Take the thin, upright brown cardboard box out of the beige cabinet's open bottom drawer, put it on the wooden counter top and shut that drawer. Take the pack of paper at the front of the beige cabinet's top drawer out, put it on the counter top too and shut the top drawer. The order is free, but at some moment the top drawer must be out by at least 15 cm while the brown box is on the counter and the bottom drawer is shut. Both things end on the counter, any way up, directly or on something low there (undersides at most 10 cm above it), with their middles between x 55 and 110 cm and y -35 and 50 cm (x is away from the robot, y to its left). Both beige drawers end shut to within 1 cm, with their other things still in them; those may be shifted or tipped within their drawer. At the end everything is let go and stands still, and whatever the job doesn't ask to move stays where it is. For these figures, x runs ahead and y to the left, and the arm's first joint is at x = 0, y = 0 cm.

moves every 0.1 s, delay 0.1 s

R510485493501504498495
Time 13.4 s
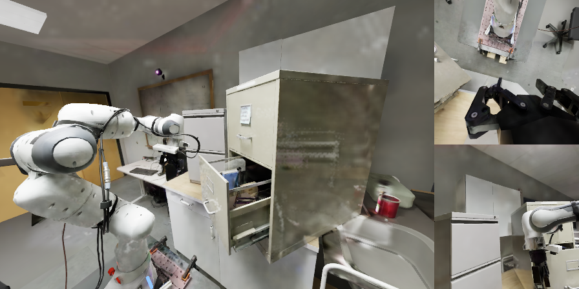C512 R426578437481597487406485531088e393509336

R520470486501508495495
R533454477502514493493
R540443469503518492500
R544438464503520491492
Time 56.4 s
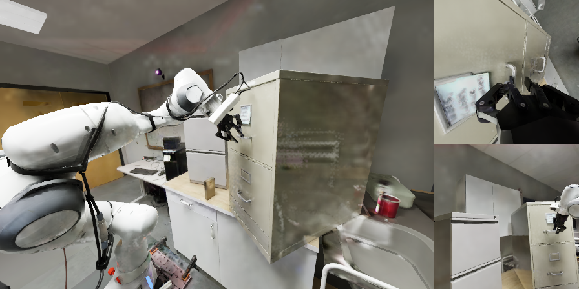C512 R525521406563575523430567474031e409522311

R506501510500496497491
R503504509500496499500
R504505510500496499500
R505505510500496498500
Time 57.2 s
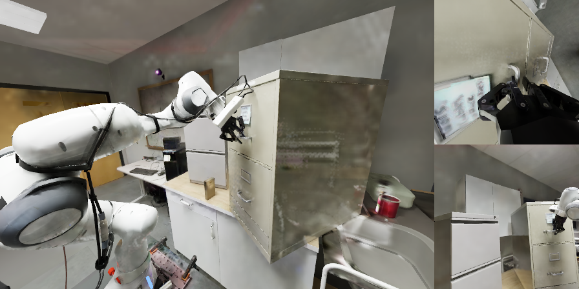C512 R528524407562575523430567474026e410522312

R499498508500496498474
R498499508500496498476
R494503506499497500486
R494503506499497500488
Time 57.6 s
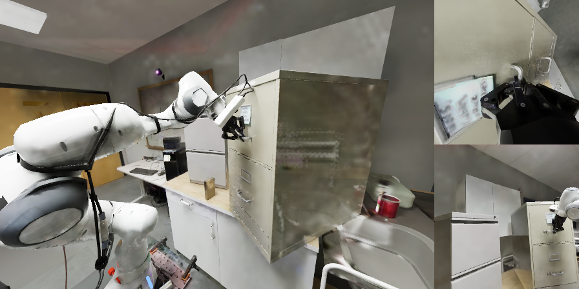C512 R529522408564573524432568474013e410522312

R494503506499497500488
R494503506499497500488
R494503506
R494503506
R494503506
R494503506
R494503506
R494503506
R494503506
R494503506
R494503506
R494503506
R494503506
R494503506
R490504504
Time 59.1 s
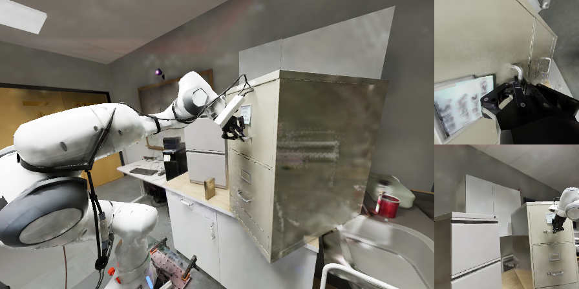C512 R529522408564573524432568473013e410522312

R486505503
R482505501
R478506499
R470506496
R463507493
R453507489500498502490
R445507486
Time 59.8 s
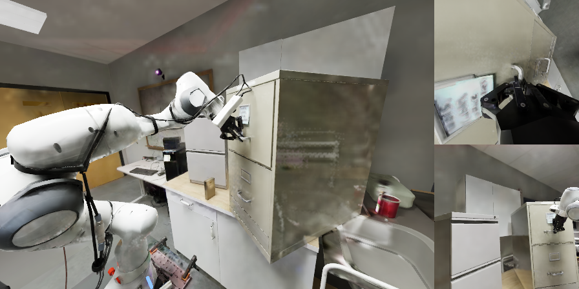C512 R526522406565572524433569473013e407523310

R437508483500499503490
R432508480500499504490
R440508484501499504490
R439509483501499504490
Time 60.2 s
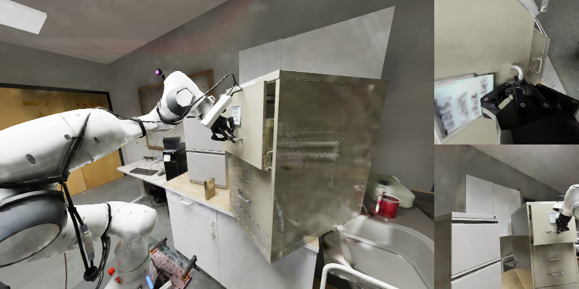C512 R513522401564573523433568471013e401529305

R438509483501499504490
R446509487501499504490
R443509485501500504490
R440509484501500504490
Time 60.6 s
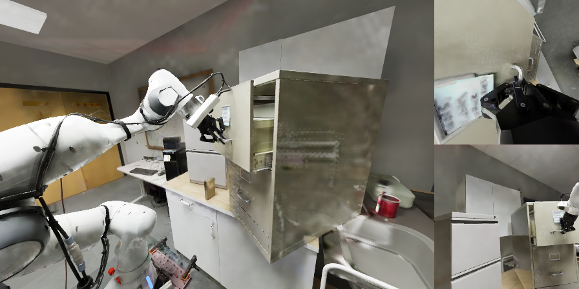C512 R504523397564574523432568471013e396534301

R447510487502500504490
R443510485502500504490
R440510484502500505490
R447510487501500505490
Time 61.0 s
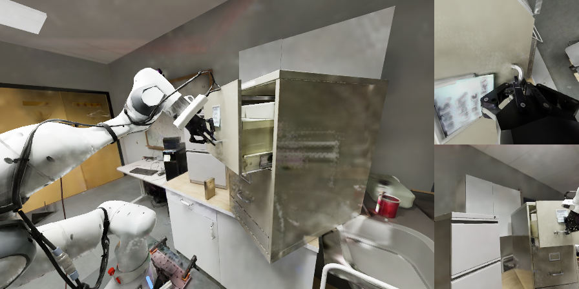C512 R492523393563574523432567470013e391540298

R443511485501500505490
R440511484501500504490
R447511487501500504490
R443511485501500504490
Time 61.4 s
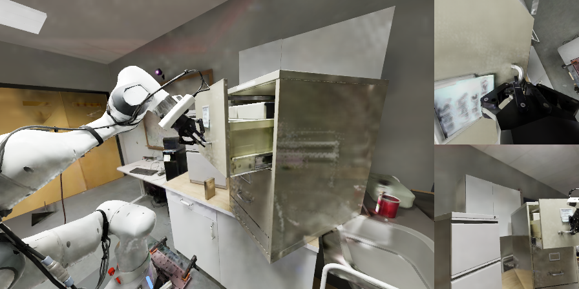C512 R482523389562575523431566470013e387546295

R440511484501500504490
R443511486501500505490
R440511484501500505490
R438511483501500505490
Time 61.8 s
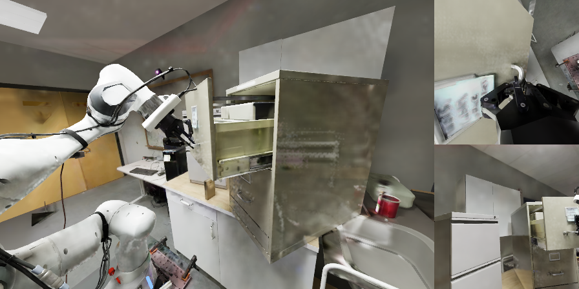C512 R471523384561576523430565470013e383551293

R439511484501500504490
R437511483501500504490
R435511482501500504490
R437511483501500504490
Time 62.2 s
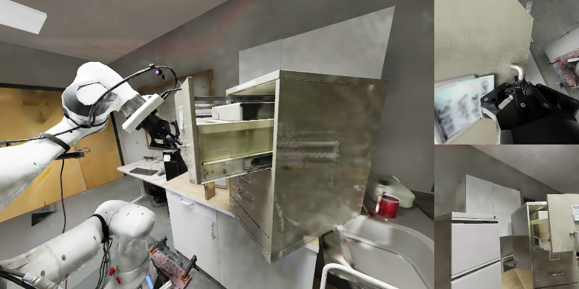C512 R460523380561576523430565470013e380557292

R436511482500500505490
R438511483500500505490
R441511485500500505490
R449511488500500505490
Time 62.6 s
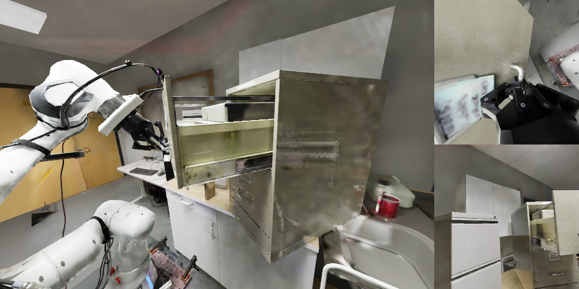C512 R448523375561576523430565470013e376562291

R455511490500500505490
R460511492500500506490
R463511494500500506490
R466511495500500506490e498506499
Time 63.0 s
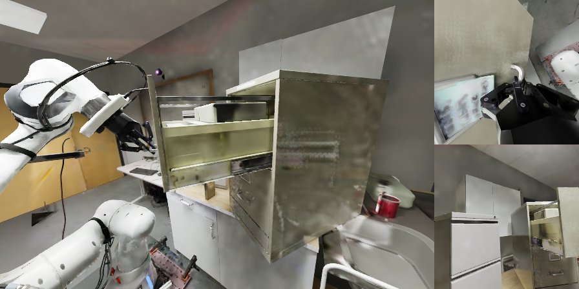C512 R440523372561576523430565470013e375565291

R467511495500500505490e500505498
R467511495500500505490
R467511495500500505490
R467511495500500505490
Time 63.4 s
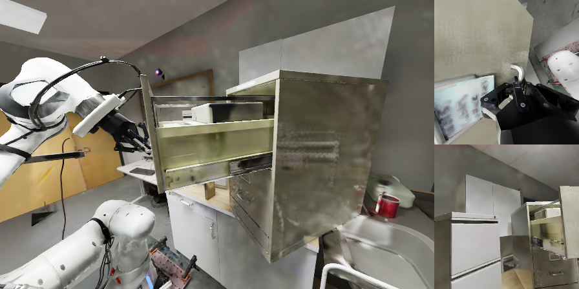C512 R438523371560576523430565470013e375566291

R469511496500500505490e507504496
R471511497500500505490e507503496
R474511498500500505490
R477511499500500505490
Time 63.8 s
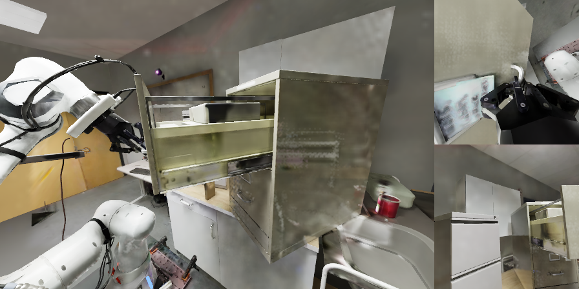C512 R435523370560577523430564470013e375566290

R478511500500500505490
R479511500500501505490
R479511500500501505490
R479511500500501505490
R479510500500501505490
R489504501500501502516
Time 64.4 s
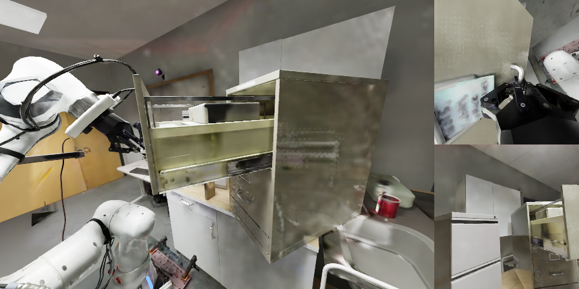C512 R435523370560577523430564470013e376566290

R499497503499501500516
R490488501500501501516
R482478500501501502507e507479503
R474461499502502502500e503466510
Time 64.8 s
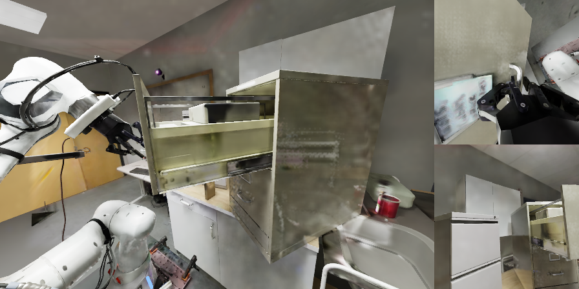C512 R433521369560577523430564469029e376564291

R467449498503503504500
R467434500502504504514
R470423503501506503515
R478416508500507502518
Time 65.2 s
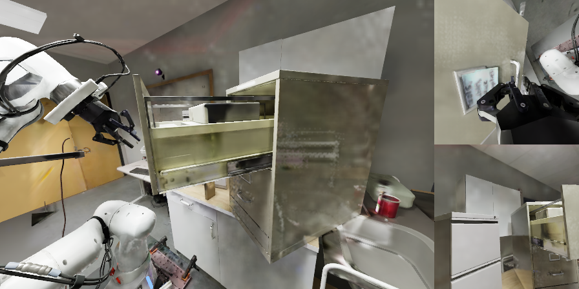C512 R426506367560576525429565471042e376553296

R484412513499509502509
R492414515498509502517
R498417516498508501511
R505424515497507500511
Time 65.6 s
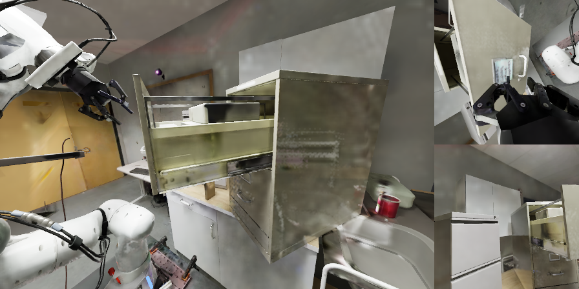C512 R424485371561576521428565476060e375536307

R509430514497506500500
R515437515497505500500
R521441516497505501500
R528447518497505502500
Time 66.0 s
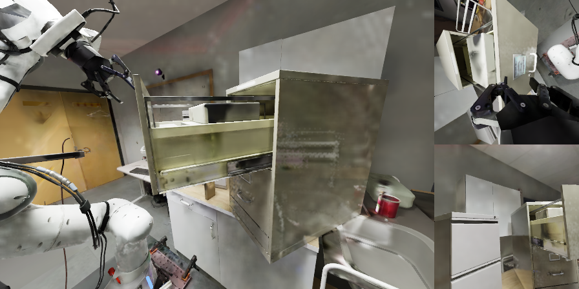C512 R429469375562577517427564477062e377522322

R533452520497504503500
R539461521497504504500
R543469520497503505500
R533478514498503504500
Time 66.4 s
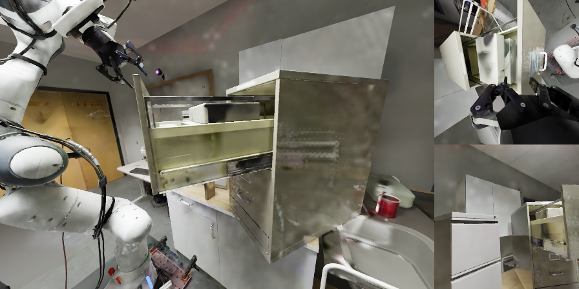C512 R440460382560579513424561476062e384512335

R534487512498502505500
R535494511498501507500
R528496507498501506500
R530505508498501509500
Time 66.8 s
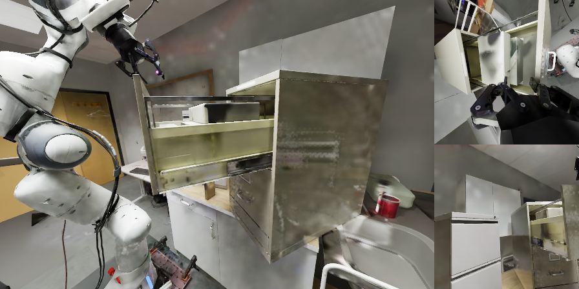C512 R450460385554583509420555475062e390508344

R530512511497500511500
R524511509498500510500
R523517509499499512500
R521521509499498515500
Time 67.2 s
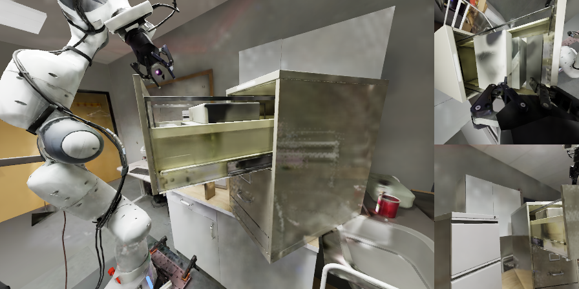C512 R458465388545589506414544474062e396506348

R518527506499497518500
R516530504499497520500
R510531501500496522500
R505532499501496523500
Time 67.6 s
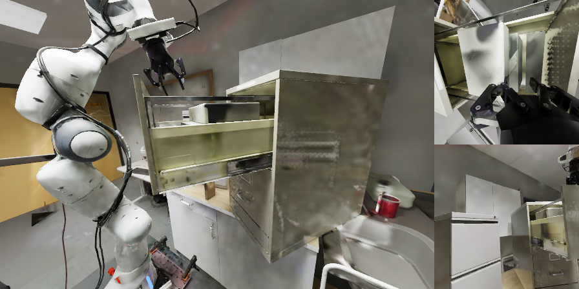C512 R463476388524597505408524471062e402505350

R499531495502496522500
R495529493502496521500
R492526492502497519500
R490524492503497517500
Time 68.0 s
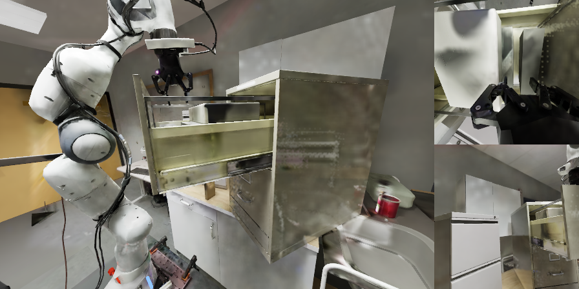C512 R463484386504600507405506468062e405505350

R489522492503497515500
R487522492503497514500
R489516493503498510500
R488514493503498509500
